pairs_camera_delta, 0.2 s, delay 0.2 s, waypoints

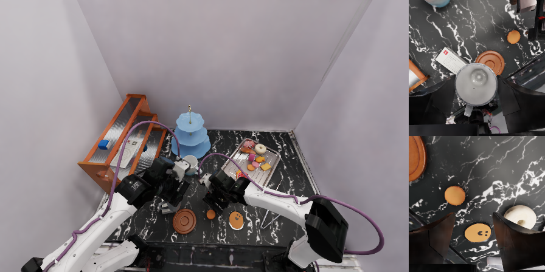R 65 316 764, -36 45 82, 57 -59 57, 62. L -121 233 668, 34 24 91, 80 43 -42, 68. Camera 847, 2 -68 -74

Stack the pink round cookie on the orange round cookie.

R: position x=+101 y=-99 z=+25 rotation rx=-5.1 ry=+9.6 rz=+13.5 | L: position x=+50 y=+51 z=-18 rotation rx=+13.0 ry=+34.1 rz=+20.6 grip=-41
